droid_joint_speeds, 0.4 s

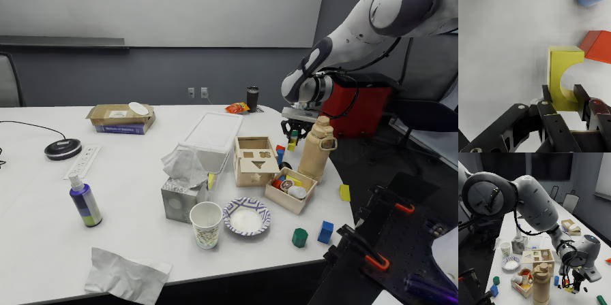R joints -27 61 -3 -84 8 142 32, 586 -336 55, -4 6 -100, 93 37 -1, 30. Camera 172 513 609, 57 -59 -57, -71 -71 3

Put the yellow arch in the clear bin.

[0.17, -0.48, 0.02, -0.45, -0.03, 0.08, 0.10, 1.00]
